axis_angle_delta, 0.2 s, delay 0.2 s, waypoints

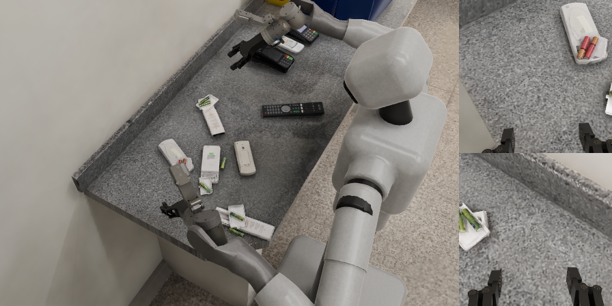R 572 -291 111, 64 45 -63, 58 -82 1, 61. L 439 294 110, 68 -45 -58, -56 -83 -1, 61. Camera -9 853 1169, 29 -56 -77, -89 -46 0

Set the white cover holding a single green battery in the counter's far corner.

right position: 0.4 2.0 -0.6; rotation: 0.01 0.01 1.00 8.3; gripper: 6.1
left position: -5.3 -0.8 -0.9; rotation: -0.05 0.05 -1.00 2.6; gripper: 6.1
